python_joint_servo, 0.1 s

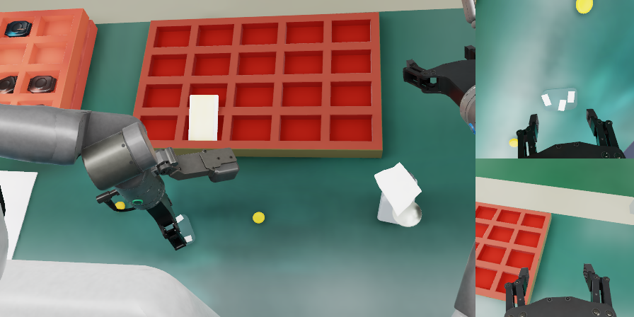R joints -6 16 24 -116 -10 55 48, 470 -334 224, 80 21 -57, 25 -97 1, 72. L joints -79 23 116 -104 -119 55 41, 281 65 50, 0 0 -100, -88 -47 0, 66. Camera 19 -203 874, 41 19 -89, 9 -98 -16
right.servo_j([-0.101, 0.276, 0.415, -2.030, -0.180, 0.957, 0.834])
right.gripper.move(0.072)
left.servo_j([-1.387, 0.400, 2.025, -1.811, -2.078, 0.952, 0.712])
left.gripper.move(0.066)

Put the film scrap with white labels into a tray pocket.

left.servo_j([-1.372, 0.395, 2.028, -1.801, -2.064, 0.946, 0.709])
left.gripper.move(0.068)
